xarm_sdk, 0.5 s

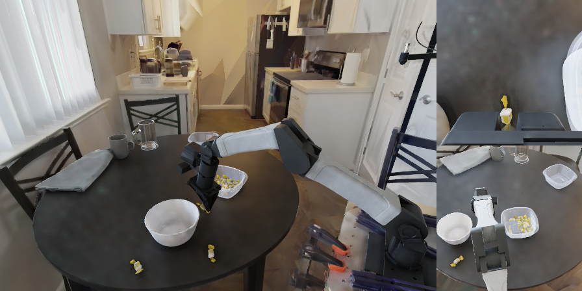R 538 42 20, 28 -4 -96, -16 -99 0, 1. Camera 134 573 560, 52 -75 -41, -83 -56 0
arm.set_servo_cartesian([538.3, 42.3, 20.0, -179.7, -16.4, -9.6])
arm.set_gripper_position(8)

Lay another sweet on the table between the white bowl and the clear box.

arm.set_servo_cartesian([540.2, 42.6, 24.8, -179.8, -17.1, -8.5])
arm.set_gripper_position(298)
